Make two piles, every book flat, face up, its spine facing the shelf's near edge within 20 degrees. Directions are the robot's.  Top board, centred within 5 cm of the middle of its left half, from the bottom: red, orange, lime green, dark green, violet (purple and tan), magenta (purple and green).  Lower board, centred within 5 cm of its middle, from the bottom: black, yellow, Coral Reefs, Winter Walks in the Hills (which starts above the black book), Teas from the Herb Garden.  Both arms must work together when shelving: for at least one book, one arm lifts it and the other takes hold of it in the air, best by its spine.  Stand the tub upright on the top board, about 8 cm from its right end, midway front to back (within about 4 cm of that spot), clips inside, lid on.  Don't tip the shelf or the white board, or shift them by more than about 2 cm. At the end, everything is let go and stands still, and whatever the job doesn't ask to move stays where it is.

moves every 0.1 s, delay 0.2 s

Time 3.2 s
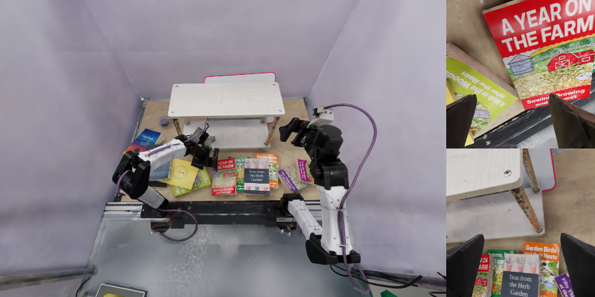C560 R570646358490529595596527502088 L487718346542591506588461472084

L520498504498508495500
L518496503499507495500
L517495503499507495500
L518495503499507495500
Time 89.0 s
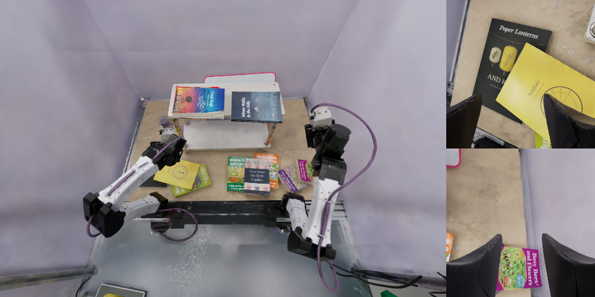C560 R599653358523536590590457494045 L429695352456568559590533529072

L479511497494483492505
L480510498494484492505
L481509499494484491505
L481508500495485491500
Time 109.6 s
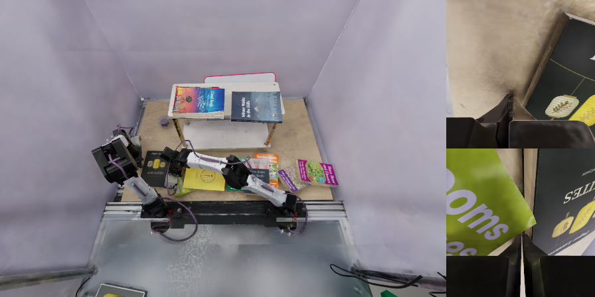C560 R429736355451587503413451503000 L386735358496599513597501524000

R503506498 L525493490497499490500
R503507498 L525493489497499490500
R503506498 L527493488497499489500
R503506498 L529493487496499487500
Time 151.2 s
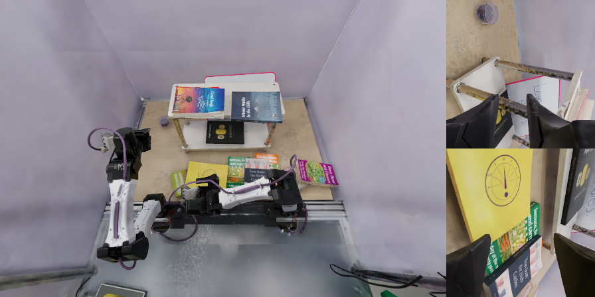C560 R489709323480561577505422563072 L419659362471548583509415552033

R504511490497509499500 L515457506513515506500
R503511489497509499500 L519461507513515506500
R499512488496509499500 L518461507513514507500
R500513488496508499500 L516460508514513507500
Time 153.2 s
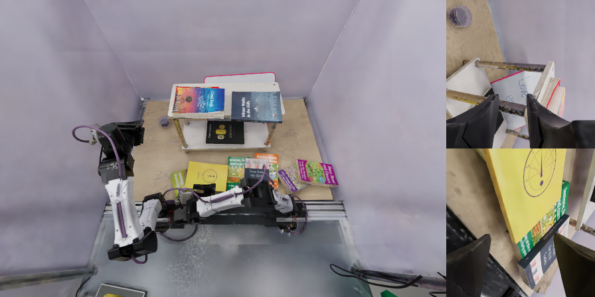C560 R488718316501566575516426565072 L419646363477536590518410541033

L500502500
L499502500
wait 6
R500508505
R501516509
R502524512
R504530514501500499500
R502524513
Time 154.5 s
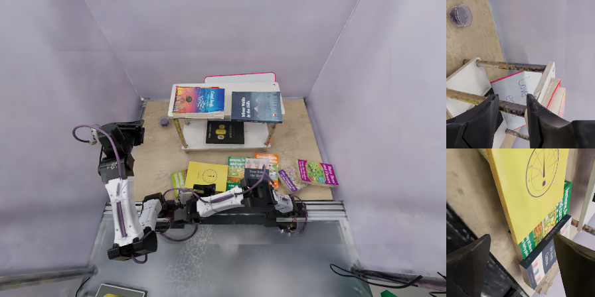C560 R488720316501566575516426565072 L419646364477537590517410541033

R500516510
R500507513504500500500
R502503519508499499500
R504502526511499498500
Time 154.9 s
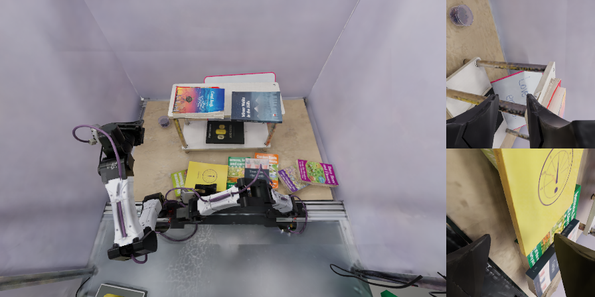C560 R489726318502566575517426565072 L419647364477537590517411541033

R505500531513500497500
R504499532514500497500
R504498531515499497500
R504499524512499497500
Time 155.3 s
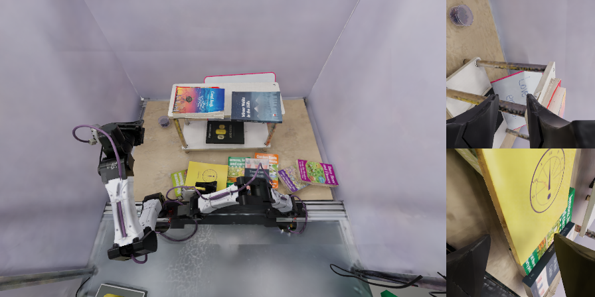C560 R489726323503561579517422560072 L419647364477537590517411541033

R504499517509499498500
R502498511507499498500
R502495507511498497500
R502492505517498494500
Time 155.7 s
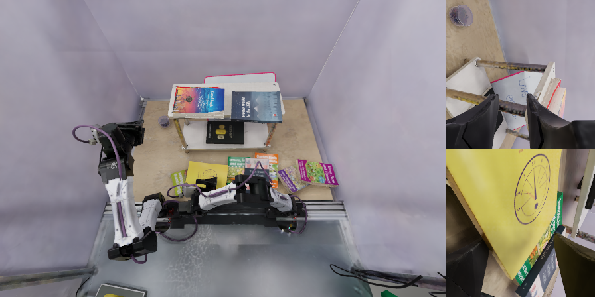C560 R489726328503556583517418554072 L419647364477537590517411541033

R502489503522498493495
R500485501525498493495
R499481499526498494492
R499476500526498495495
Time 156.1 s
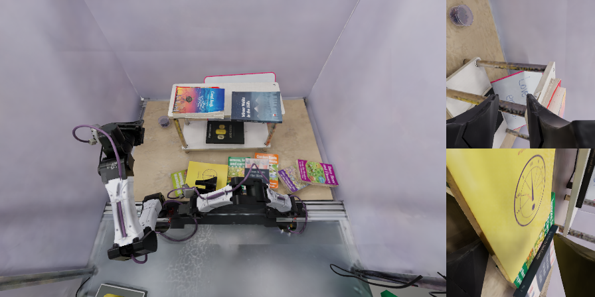C560 R489727328505544590511411544068 L419647364477537590517411541033

R501478503520499497481
R503480504514499497484
R503482505509498499472
R500482505507498500483
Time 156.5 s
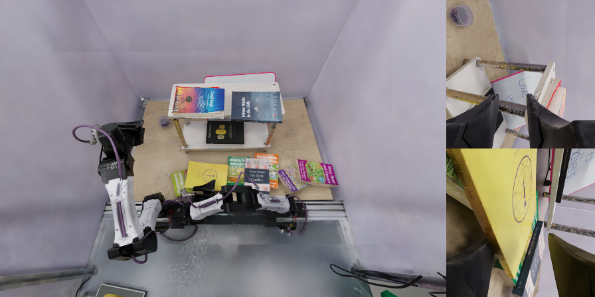C560 R489725327506530595507405529054 L419647364477537590517411541033

R498485504506498500472
R498485504505498500483
R498486504505498500472
R498487504505497500483
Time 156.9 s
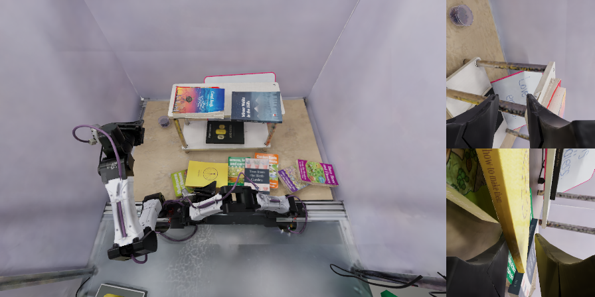C560 R490722327507526596507404526017 L419647364477537590517411541033

R498488503504497500491
R498491503503498501492
R498491503503498501492
R498491502503498501492
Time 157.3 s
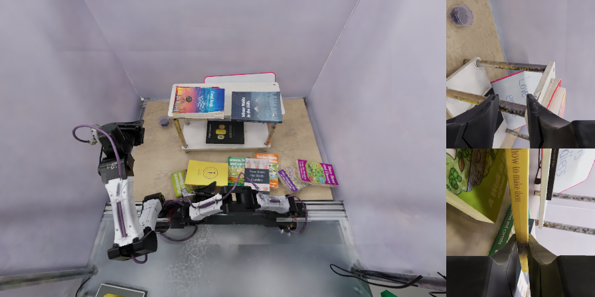C560 R490721327507525597505403525009 L419647364477537590517411541033

R498491502503498501492
R498492502503499501492
R499493502
R499493502
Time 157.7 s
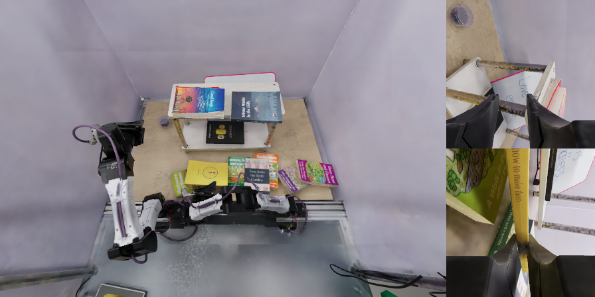C560 R489721327506524597505403524009 L419647364477537590517411541033

R499494501
R500495501
R500496500
R499497500
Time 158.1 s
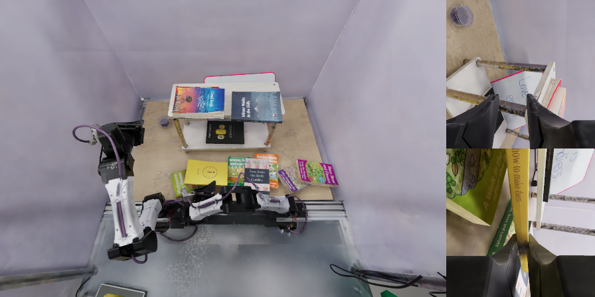C560 R489720328505523597506403522009 L419647364477537590517411541033

R499498500
R498499500
hold
hold
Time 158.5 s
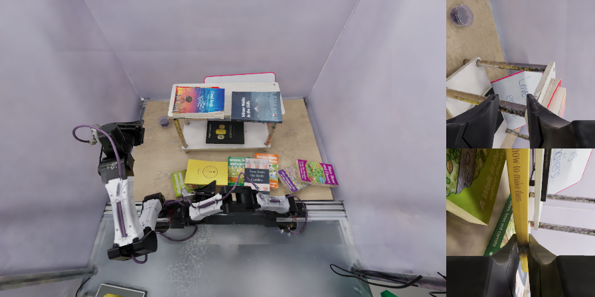C560 R490720328505522597505402522009 L419647364477537590517411541033

hold
hold
hold
R501488510
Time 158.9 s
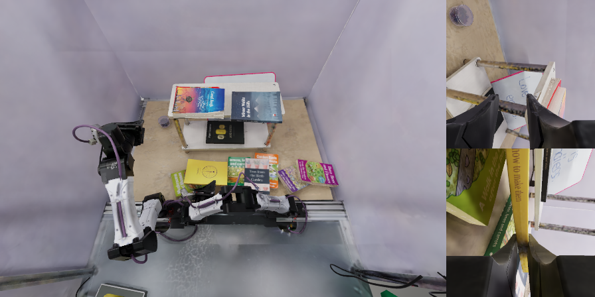C560 R489719328505522597506403522009 L419647364477537590517411541033

R501475519
R505460526499498501492
R509449531500497500492
R518446535500495499492
R521448536501493499492
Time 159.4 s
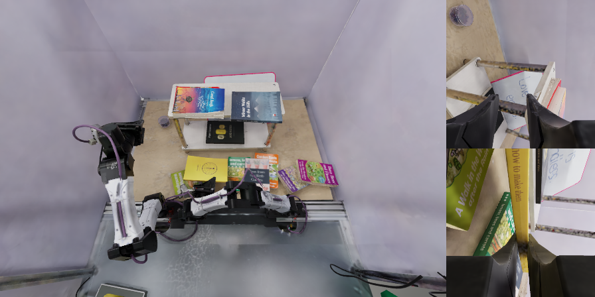C560 R490712332505524597508403523009 L419647364477537590517411541033

R519465533501494497492
R509478528502495497492
R497491521502496498492
R496502515501496496492
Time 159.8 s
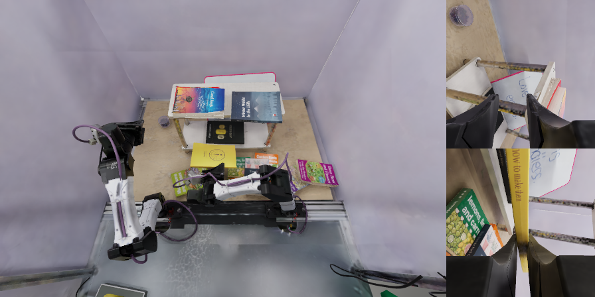C560 R500693344501525597508403525009 L419647364477537590517411541033

R498503512501497497492
R499499511
R499498510
R499499510
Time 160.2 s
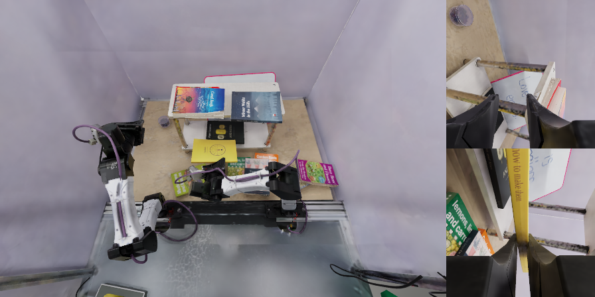C560 R501692347500523597502403523009 L419647364477537590517411541033

R500501510
R500503509
R498504506
R496506504498498502492
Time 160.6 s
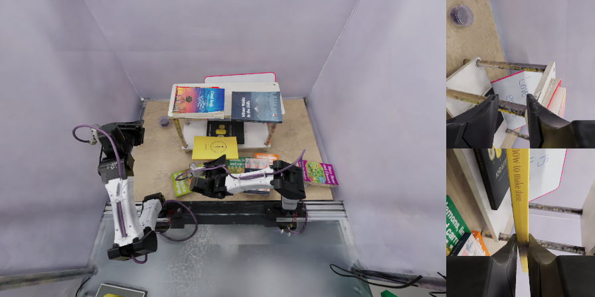C560 R502690350500522597503403522009 L419647364477537590517411541033

R496508502498498502492
R496509502498498502492
R496509502498498502492
R496509502498498502492
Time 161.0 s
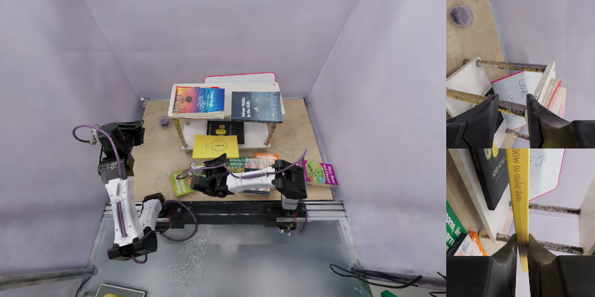C560 R502689350500522598502402522009 L419647364477537590517411541033

R496508501498498503492
R495505501498498503492
R495503500498499503492
R497501500
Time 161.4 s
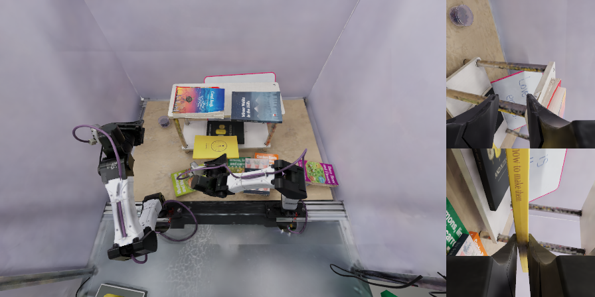C560 R502691351499523597502403523009 L419647364477537590517411541033

hold
hold
hold
hold
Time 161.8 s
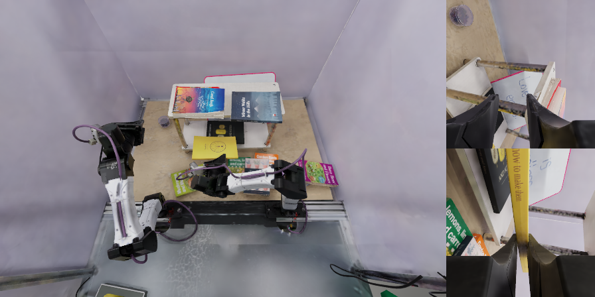C560 R501692351498524597503403524009 L419647364477537590517411541033

R506496513 L515495501501502499512
R512493526501501499492 L529490502503504498512
R517490537501502499492 L541485502504506497509
R514491530 L530487501503502496500
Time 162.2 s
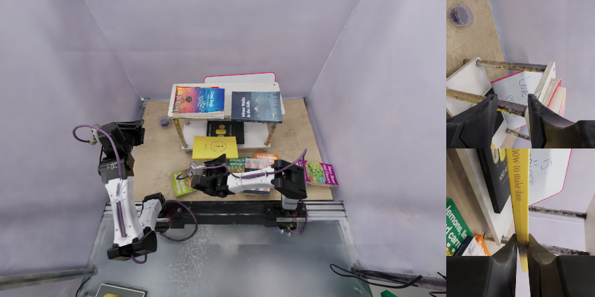C560 R502692352499524597504403524009 L421646364479537591518410541040

R509494530502498498492 L523486500503498496512
R507499531502496497492 L523488501502497496512
R509502537502495496492 L532489502502499495508
R507500532502496498492 L524492502501498496500
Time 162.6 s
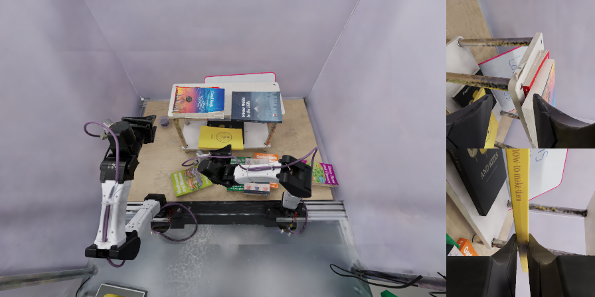C560 R508689363504523597505403523009 L434641364490533594520408534052

R505497533503495499492 L520492503501496496511
R503497533504493500492 L521490502502495496511
R505499538505493499492 L531488501503497496508
R504499532505494499492 L525491500502497497500
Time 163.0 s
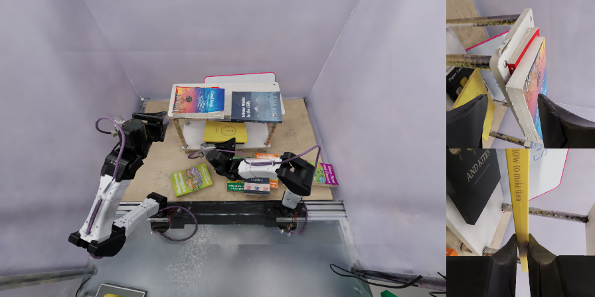C560 R514690374505522597502403522009 L445638364496531595519407531062

R498510523504494499492 L522491502502495497507
R490524514502493499492 L522489502503495496507
R488539511501493498492 L531485500504496496506
R490536508500494498492 L525489500504497497500
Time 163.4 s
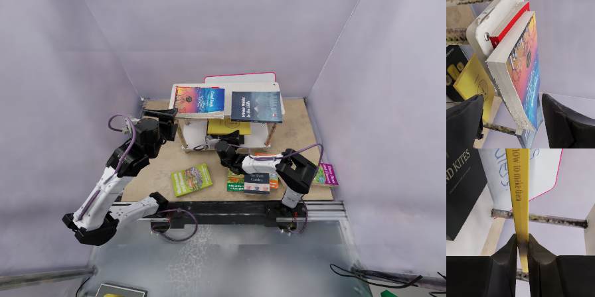C560 R518689384504518598503402518009 L458634364501529596518406528073

R493530507501495499492 L523489500504496496500
R494521507502496501492 L520489500504495496500
R493518506502496502492 L523486498504496496500
R494520505502496501492 L521484497505497495500
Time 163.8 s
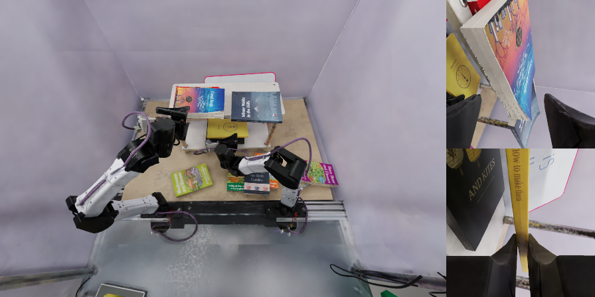C560 R516699386503519598500402519009 L469633364503528596519406527073

R495520504501496500492 L514488499504496496500
R495516502501496500492 L507492500503495497500
R495516503501496500492 L501493500502495497500
R495515503501496500492 L498495501502496498500
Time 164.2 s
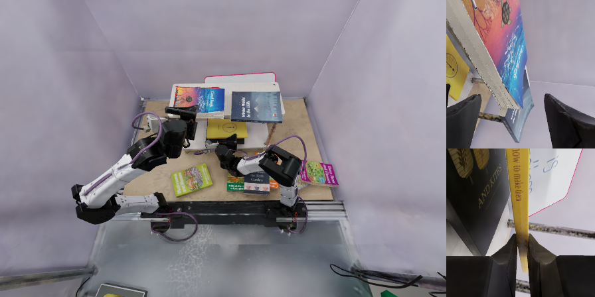C560 R516702387502519598500402519009 L476630363505525597517404524073

R496518503501496499492 L496497500501496498500
R496519503500496499492 L497498500501497499500
R496518502500496499492 L497498500501497499500
R496516502500496499492 L498499500
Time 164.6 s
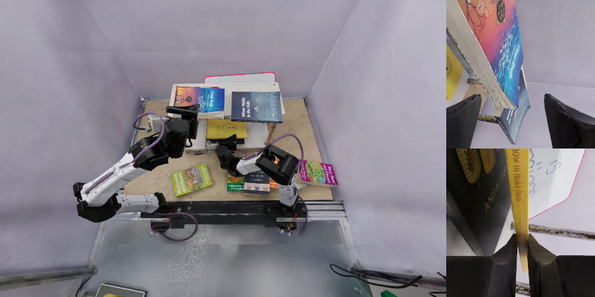C560 R516705388502518598501402518009 L477629363503524597515404523073

R496515502501497500492 L498499499
R497512501501497500492
R497510501500497499492
R497508500500497499492
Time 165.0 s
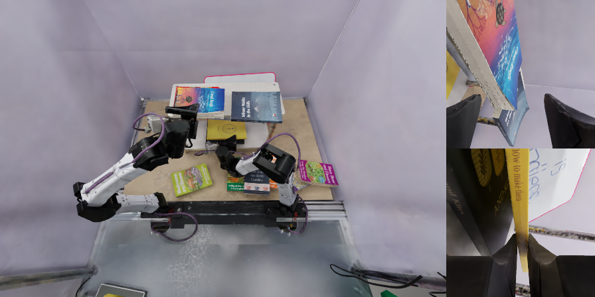C560 R516708388502519598501402519009 L476629363502523597514404523073

R497507500500497499492
R497507500500496499492
R497507500500496499492
R497507500500497499492
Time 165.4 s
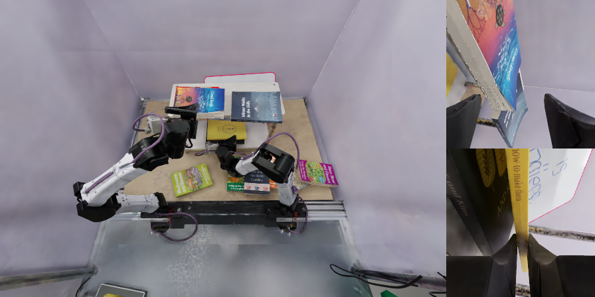C560 R516708389502519598501402519009 L476628363501523597514404522073

R498506500
R498505500
R498504499
R499504499
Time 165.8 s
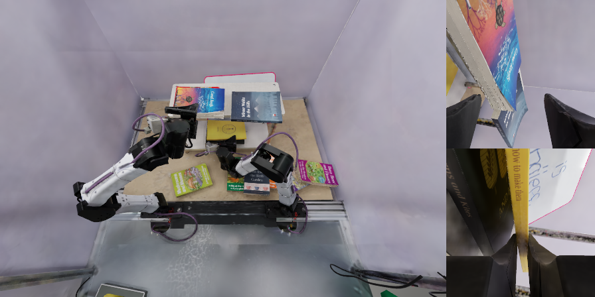C560 R515709389500518598500402518009 L476628363501523597514404522073

R499504499
R499504499
R499503499
R499503499
R499503499
R499503499
R499503499
R499503499
R499503500
R499503500
R499503500
R499503500
R500503500
R500502500
R499502500
R499502500
R499502500
R500502500
R499503501495499500514 L501509504
R499503502490499500500 L501517508
R499502503485499500509 L501526511
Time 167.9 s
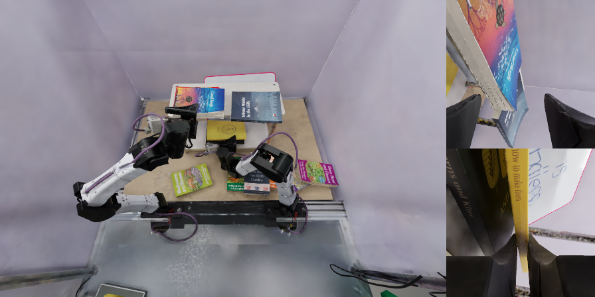C560 R515709389500518598500402518009 L476629363501523597514404523073

R502491505486502501500 L500530514
R502493505484501500507 L499518512
R503492505484501500509 L499506508502499497500
R504493495488501500507 L499497513503499496500
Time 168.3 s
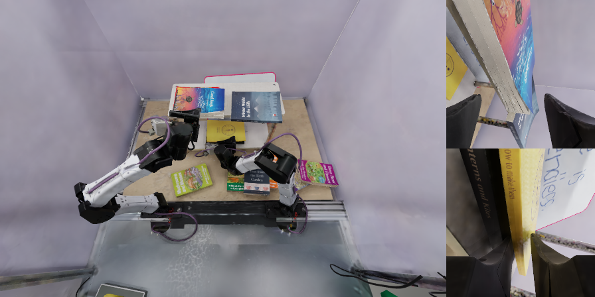C560 R514713389498534594499406534020 L477638365502526597517405525073

R503496484492501500500 L498497521503499497500
R504496476497501499500 L497498528502498498500
R506497471 L500501532
R506502468500501497500 L504502532
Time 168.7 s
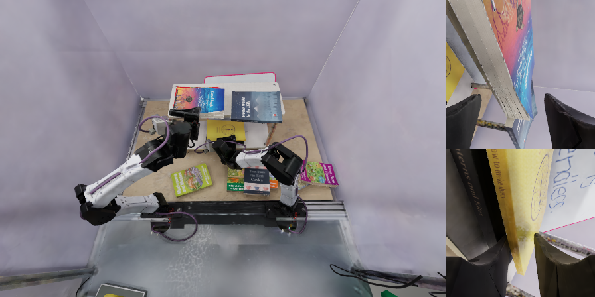C560 R515712389498543590501410543026 L477637368502524597515404523073

R508506469500502497500 L503498531
R509506466501502497500 L502492522504501497500
R508493470504504500500 L501487513505501496500
R508490470504504500500 L500485506505501496500
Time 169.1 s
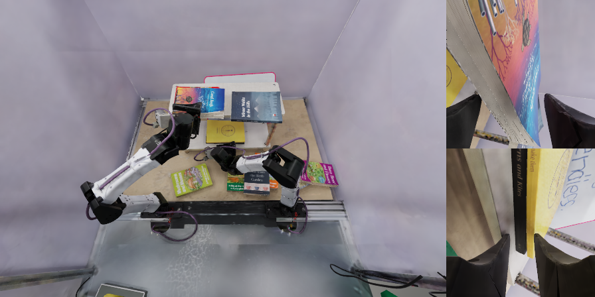C560 R514716379497547588498412547026 L477641377500527596517405527073

R509487474505504499500 L499486506505500496500
R508477485508505502500 L497486506504499496500
R509472495510506503500 L495483506505498493500
R509470501511507503500 L494480505505497490500
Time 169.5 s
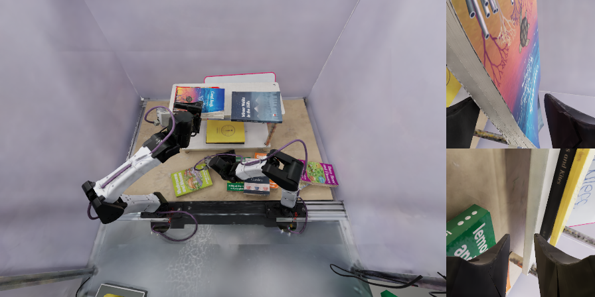C560 R514721368496552585494415552027 L478641378502527596518405526073

R508471505511506502500 L494477505505496488500
R507471505511506501500 L493475505506495487500
R506471506511505501500 L493474504506495487500
R506471506511505501500 L493475505506495488481
